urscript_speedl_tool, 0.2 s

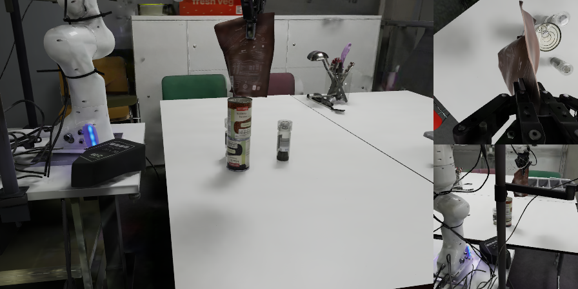R 88 54 924, -4 100 0, 40 2 92, 11. Camera 465, 0 36 93, 100 1 0

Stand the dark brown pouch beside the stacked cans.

speedl(in_tool([-0.001, -0.001, 0.294, 0.02, 0.00, 0.00]), a=5)
rq_move(255)
